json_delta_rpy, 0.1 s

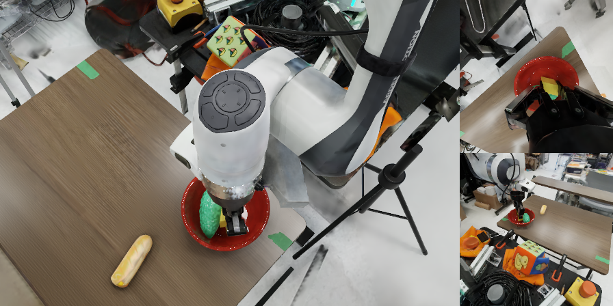R 498 216 11, 2 0 -100, 58 82 1, 38. Camera 639 383 686, -29 -33 -90, -73 68 -2

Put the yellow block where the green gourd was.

{"arm": {"position": {"x": 3.1, "y": -13.4, "z": 8.8}, "rotation": {"roll": -0.1, "pitch": -0.1, "yaw": 1.4}, "grip": 0.00}}
